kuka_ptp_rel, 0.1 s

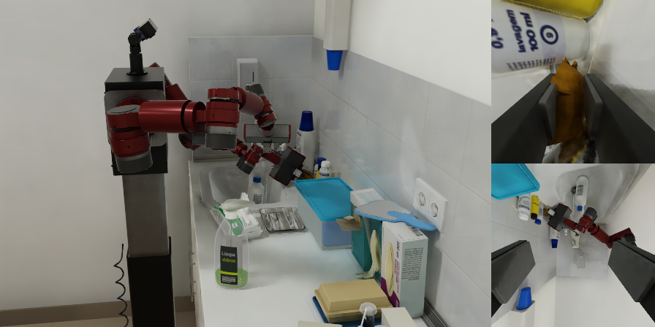R joints 7 58 157 93 152 -21 -65, 438 -123 335, 17 85 -50, -98 19 0, 78. L joints -124 -109 142 -34 44 58 1, 667 232 53, 79 24 -57, -56 -11 -82, 20. Camera 138 -1767 859, 13 93 -34, 99 -13 0

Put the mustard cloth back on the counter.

L: PTP_REL {A1 -0.82, A2 -0.51, A3 -0.94, A4 -0.33, A5 -1.21, A6 1.01, A7 0.40}
L: GRIP(0.0)
